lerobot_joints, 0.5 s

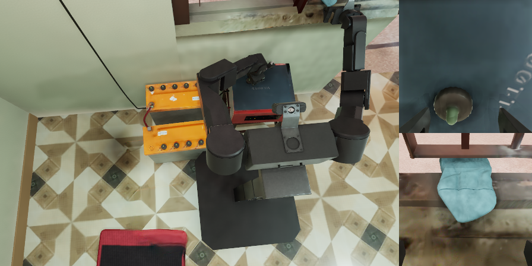R joints -47 35 11 -76 -37 -1 57, 647 -401 938, 89 0 -47, 0 -100 1, 99. L joints 64 -2 -92 57 66 -13 -74, 476 -47 649, 0 1 -100, -95 -31 0, 56. Camera -165 293 1837, 29 -2 -96, -8 -100 0
{"right_j1.pos": -47.1, "right_j2.pos": 35.4, "right_j3.pos": 11.2, "right_j4.pos": -75.8, "right_j5.pos": -36.6, "right_j6.pos": -0.7, "right_j7.pos": 56.9, "right_grip.pos": 99, "left_j1.pos": 64.4, "left_j2.pos": -2.1, "left_j3.pos": -92.3, "left_j4.pos": 57.1, "left_j5.pos": 65.6, "left_j6.pos": -13.4, "left_j7.pos": -74.0, "left_grip.pos": 56}

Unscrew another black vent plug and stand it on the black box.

{"right_j1.pos": -47.1, "right_j2.pos": 35.4, "right_j3.pos": 11.2, "right_j4.pos": -75.8, "right_j5.pos": -36.6, "right_j6.pos": -0.7, "right_j7.pos": 56.9, "right_grip.pos": 100, "left_j1.pos": 68.6, "left_j2.pos": -14.9, "left_j3.pos": -96.4, "left_j4.pos": 74.2, "left_j5.pos": 67.4, "left_j6.pos": -17.0, "left_j7.pos": -72.8, "left_grip.pos": 58}
